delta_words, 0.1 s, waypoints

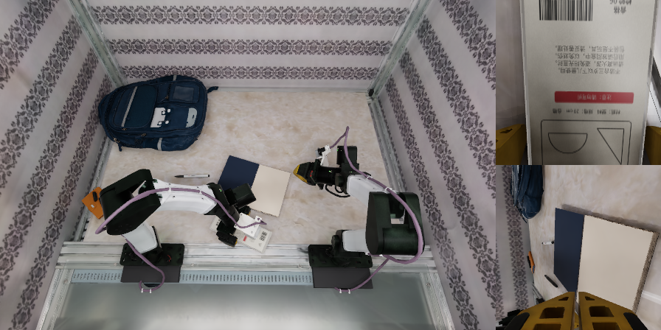R 168 853 456, -80 48 36, 48 87 -8, 0. L -30 941 281, 28 95 -13, -41 0 -91, 79. Camera 954, 0 87 49, 100 0 0

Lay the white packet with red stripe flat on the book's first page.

R left 1 near 1 tipaway 0 L up 10 away 1 cw 1 close 8
